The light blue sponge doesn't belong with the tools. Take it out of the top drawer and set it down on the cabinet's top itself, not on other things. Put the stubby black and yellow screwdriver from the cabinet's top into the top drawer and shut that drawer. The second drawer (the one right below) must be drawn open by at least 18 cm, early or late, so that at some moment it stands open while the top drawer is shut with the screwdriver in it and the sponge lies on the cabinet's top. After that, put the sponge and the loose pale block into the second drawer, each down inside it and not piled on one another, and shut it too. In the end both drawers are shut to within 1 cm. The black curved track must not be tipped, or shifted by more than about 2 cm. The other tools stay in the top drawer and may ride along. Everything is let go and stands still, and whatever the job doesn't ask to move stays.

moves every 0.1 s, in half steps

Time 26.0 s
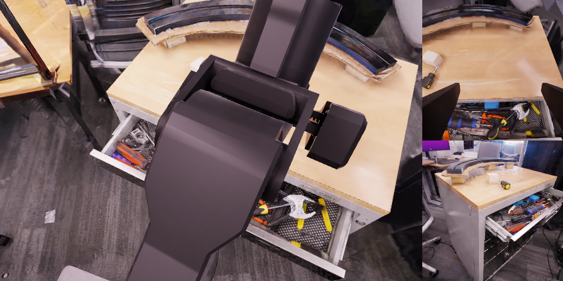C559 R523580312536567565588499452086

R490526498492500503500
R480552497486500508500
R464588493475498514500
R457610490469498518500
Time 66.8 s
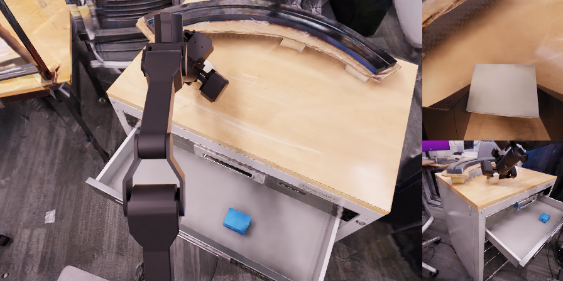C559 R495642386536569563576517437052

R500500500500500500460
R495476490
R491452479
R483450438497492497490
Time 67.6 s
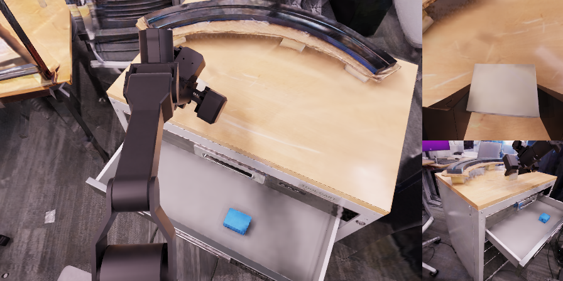C559 R490633359530572562586508449052

R481498369489474489490
R481502371488474491490
R484508372490476492490
R490548391492480493490
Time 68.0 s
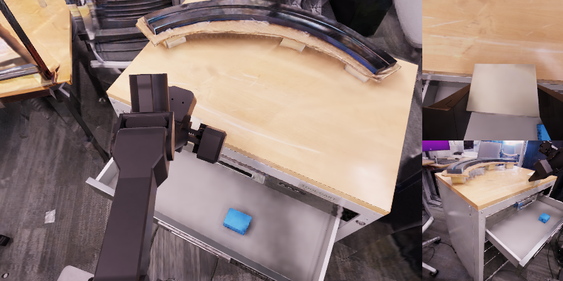C559 R487634333523575562593500464052

R496582411492482493490
R504610450495490496490
R511620483
R513626499
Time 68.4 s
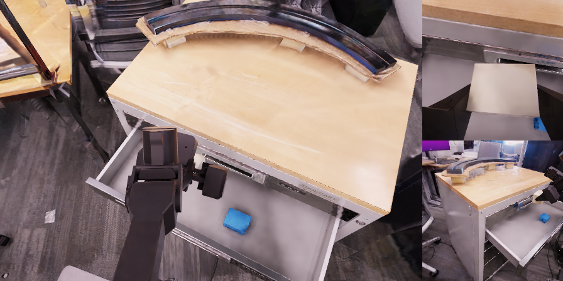C559 R488656324521577561595498470052

R513628501
R513628501
R515626501
R512604502
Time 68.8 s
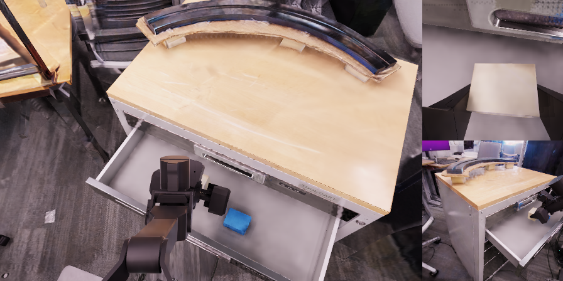C559 R491681323521577561595498470052

R507582503
R504560506
R504548506
R502526505
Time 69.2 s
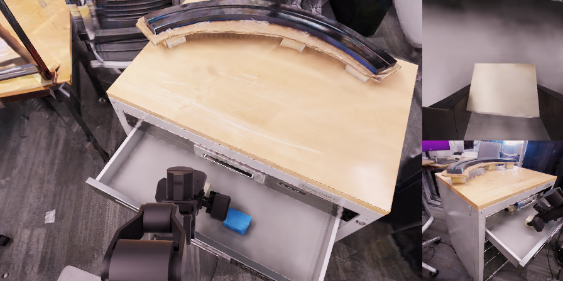C559 R492693323521577561595498470052

R501506503
hold
hold
hold
R499500502500500500518
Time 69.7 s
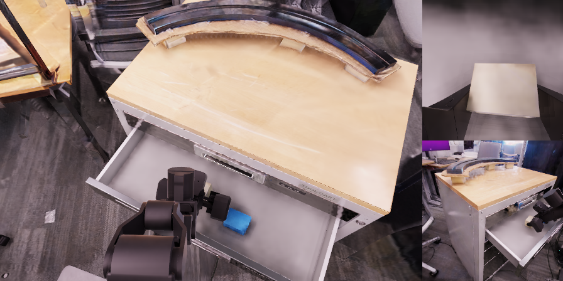C559 R492693324521576561595498470052

R500498500500498500518
R500498500500500500517
hold
R495478490
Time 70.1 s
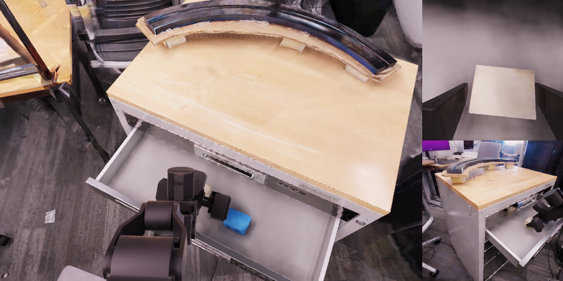C559 R492692323521576561595498470069

R493452480
R488424459
R482408442
R477436410492508503490
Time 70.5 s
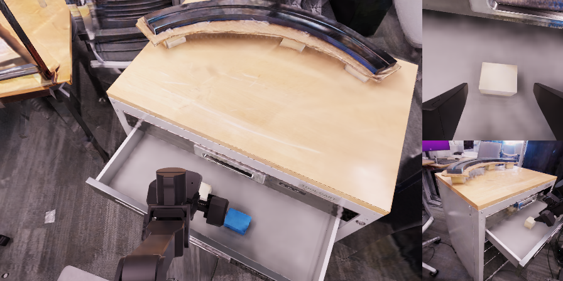C559 R489677315521577561595498470065

R474468388485514505490
R473490374482518508488
R474492372483518506494
R481522399487514506490
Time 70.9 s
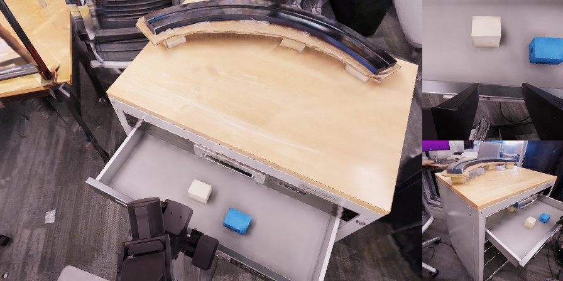C559 R484675291525584549591497459046

R487550427490512505500
R499560470495506502500
R503558499
R503532508
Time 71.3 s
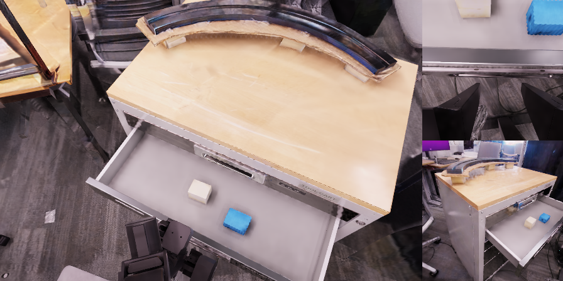C559 R483684285525585546590497456043

R501510503
hold
hold
hold
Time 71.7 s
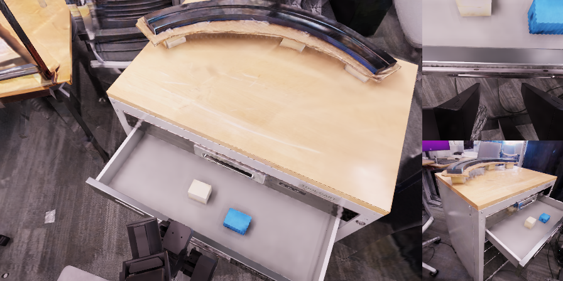C559 R483685285525585546590497456043

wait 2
R505500508
R509500516503500499500
R509498521505500498500
R508498518
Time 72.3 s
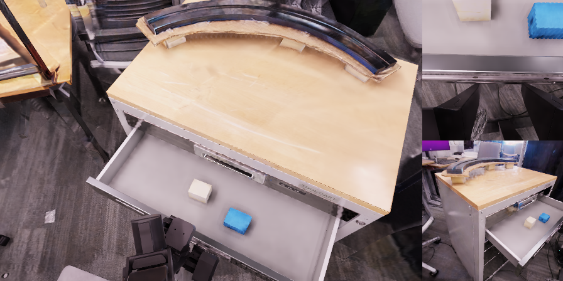C559 R485686287526585547590497456043

R508498518505500498500
R509498521505500498500
R513498528508500497500
R515498534508500497500
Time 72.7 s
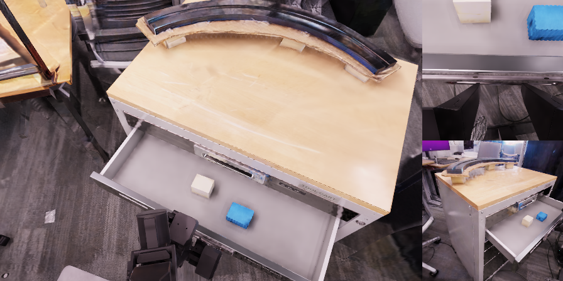C559 R487686292527582549590497456043

R520498542510500495500
R524496550512500496500
R528498560513500494500
R531498565515500493500
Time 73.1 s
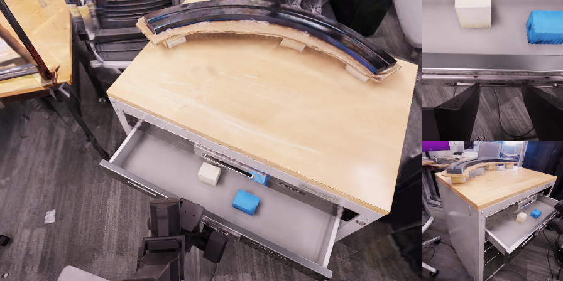C559 R492686302530578555589497456043

R534496575518500492500
R537496578518500492500
R540496581519500490500
R538496579519498490500
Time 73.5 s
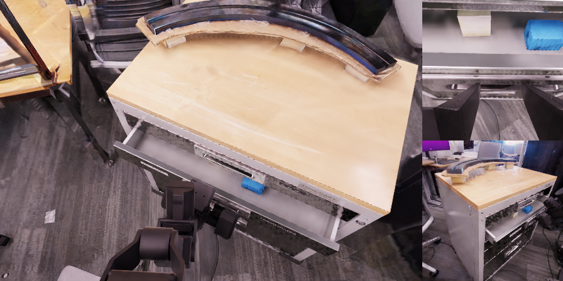C559 R499686317535568564589497455043

R535496571516500491500
R531496565515500495500
R525498552512500496500
R519498541510498495500
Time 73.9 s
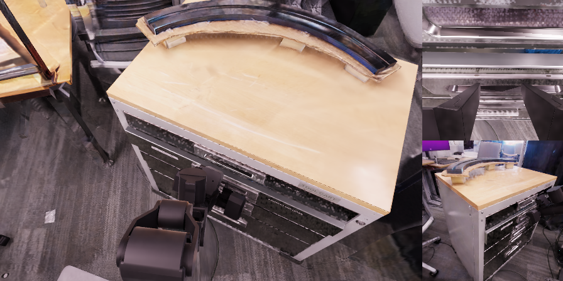C559 R505687328537561570589498455043

R512498530508498497500
R509500521
R504498512
R502498505
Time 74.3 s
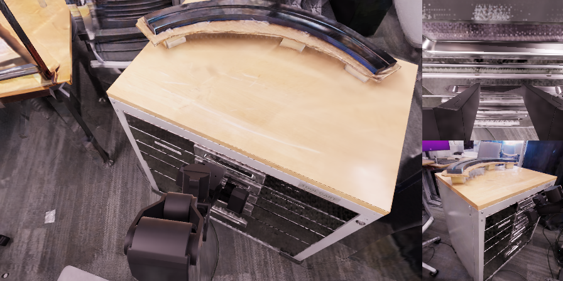C559 R507687332537559572589498455043

hold
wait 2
R492492488
R486486475498500499500
R478480455496502500500
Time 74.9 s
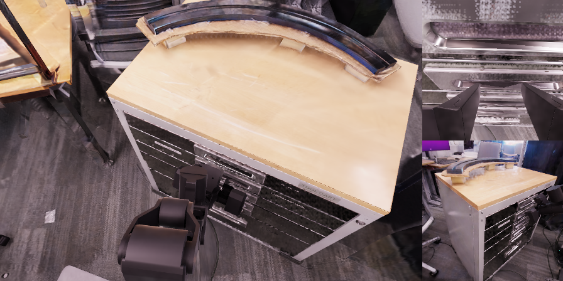C559 R504685329537559572590497456043

R474474445495502502500
R476478450494500504500
R483484461495500502500
R493492480
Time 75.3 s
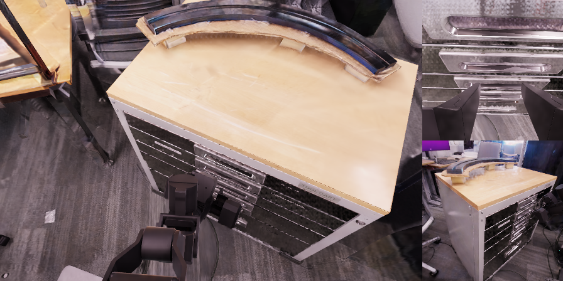C559 R500680321536562570590497456043

R498498493
hold
hold
hold
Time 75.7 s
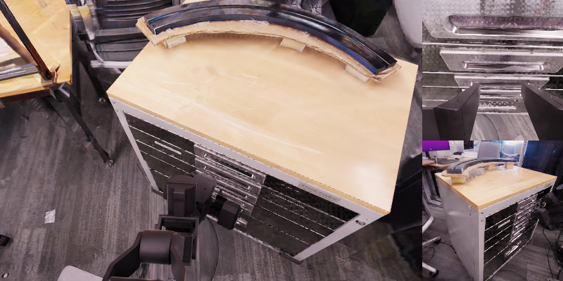C559 R500680320536562570590497456043

hold
hold
hold
hold
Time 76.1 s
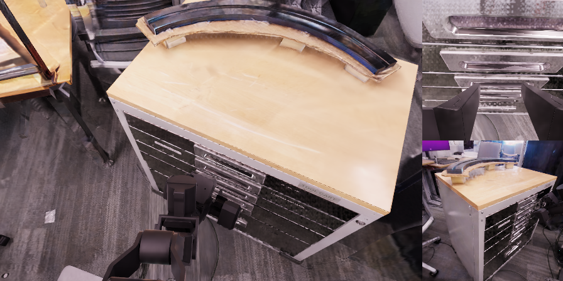C559 R500680320536562570590497456043

hold
hold
hold
hold
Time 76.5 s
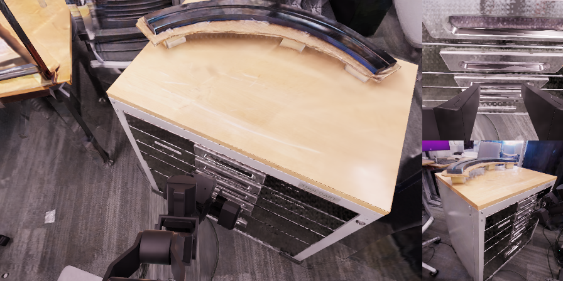C559 R500680320536562570590497456043

done
